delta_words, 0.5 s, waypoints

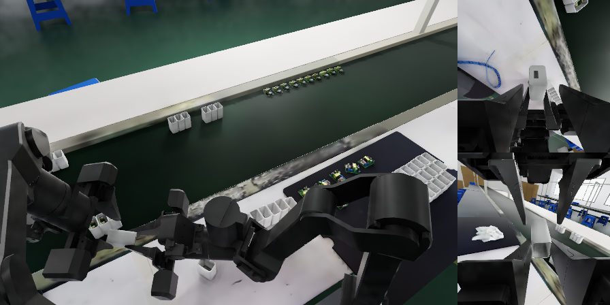R -176 501 260, -99 7 7, 6 -19 98, 21. L -209 472 262, 29 94 16, 5 -19 98, 48. Camera 689, 0 72 70, 100 0 0

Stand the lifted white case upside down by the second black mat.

R left 1 up 10 tipaway 1 tipleft 2 close 4 L tipaway 0
